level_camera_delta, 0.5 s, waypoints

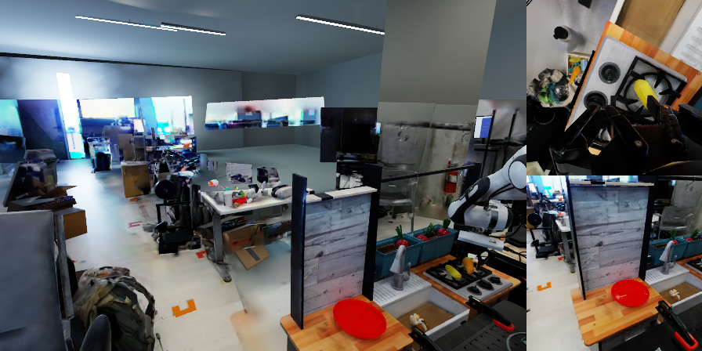R 882 625 965, 1 100 6, -77 -3 63, 53. Camera 841, 0 23 97, 100 0 0

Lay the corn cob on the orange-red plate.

R472492536504432494499
